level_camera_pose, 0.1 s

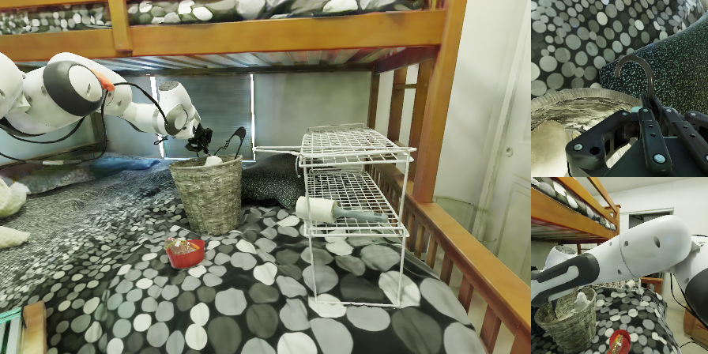R -262 244 1168, 17 77 62, 70 -53 47, 7. Camera 510, 0 30 95, 100 1 0
R434561542517577562570447547007

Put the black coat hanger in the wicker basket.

R434561542517577562570446547001
